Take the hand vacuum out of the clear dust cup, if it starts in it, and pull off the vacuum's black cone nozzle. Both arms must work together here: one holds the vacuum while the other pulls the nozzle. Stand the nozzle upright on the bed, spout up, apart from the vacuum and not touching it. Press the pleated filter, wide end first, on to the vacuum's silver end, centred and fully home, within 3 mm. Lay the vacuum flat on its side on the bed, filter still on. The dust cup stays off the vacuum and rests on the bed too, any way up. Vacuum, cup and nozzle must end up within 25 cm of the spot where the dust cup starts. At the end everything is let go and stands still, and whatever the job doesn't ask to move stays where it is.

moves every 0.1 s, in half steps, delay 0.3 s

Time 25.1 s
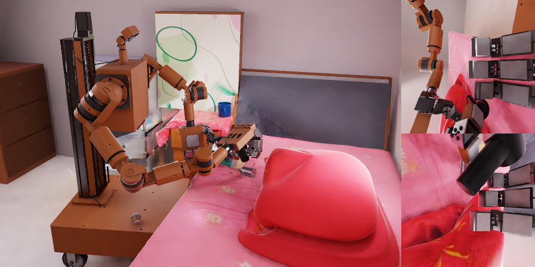C520 R548679657522597512402522504016e435668570 L506679674529481406440573466009e482642777

R449558477487474511500e507492493
R453552475487478509500e505494493
R456544479489482509500e501494494
R464536480493486509500e501496494
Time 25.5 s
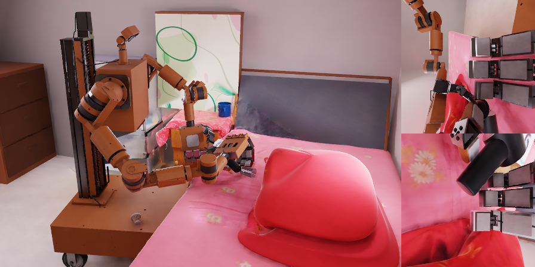C520 R537692654514599505403515480016e436666568 L506679674529481406440573466009e482642777

R472526483495490507500e502496496
R483514490496494504500e500498498
R492506497e500500500
hold
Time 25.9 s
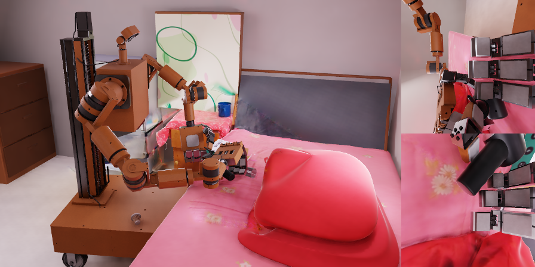C520 R529701650507600500406507468016e437665567 L506679674529481406440573466009e482642777

hold
hold
hold
L500500502498496502500e500504504
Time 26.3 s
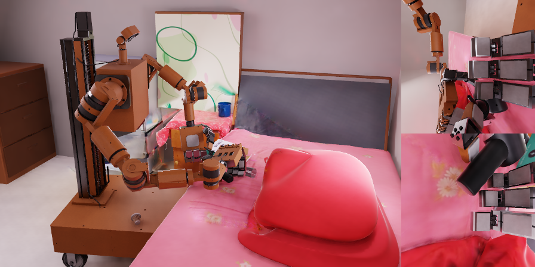C520 R528702648506600499406505466016e437665567 L506679674529481406440573466009e482642777

L499502506493484513500e499508506
L497506510487472526500e495514511
L495508515484462536500e494520515
L492508519484458542500e492520515
L488508521484458544500e492520517
L486510522488460541500e492520517
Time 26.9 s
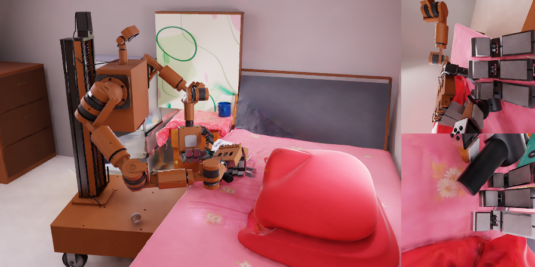C520 R527702648506600499406505466016e437665567 L505680676546480414438562452009e481644779

L488510519491468533500e493516511
L493506511496482521500e497510508
L496502504499494508500e498502502
hold
